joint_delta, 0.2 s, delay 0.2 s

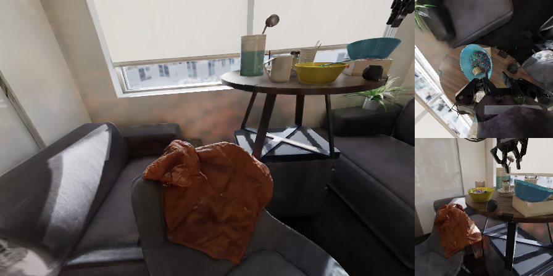R joints -14 5 -30 -96 5 117 -85, 485 -445 190, 22 -16 -96, -61 75 -27, 39. Camera 177 522 148, 78 -41 -47, -49 -87 -6

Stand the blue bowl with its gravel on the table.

R490545501471536563476501
